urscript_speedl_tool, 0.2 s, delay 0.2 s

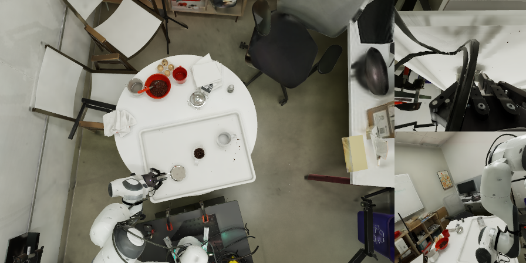R -187 1453 -53, 69 71 16, -20 -3 98, 19. Camera 1506, 0 99 15, 100 0 0

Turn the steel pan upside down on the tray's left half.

speedl(in_tool([0.001, -0.002, 0.006, -0.01, 0.03, 0.02]), a=5)
rq_move(255)
